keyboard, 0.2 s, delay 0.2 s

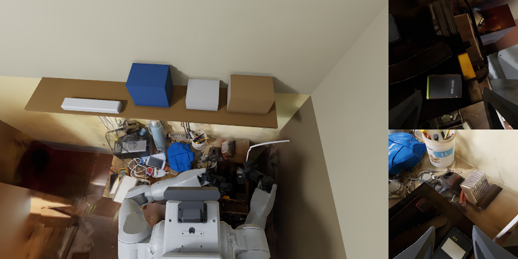R 287 1222 347, -49 59 64, 79 0 61, 40. L 155 1265 215, 52 82 -21, -37 -1 -93, 66. Camera 1477, -2 89 45, 100 2 0

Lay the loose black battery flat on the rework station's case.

L> a2 r1 k1
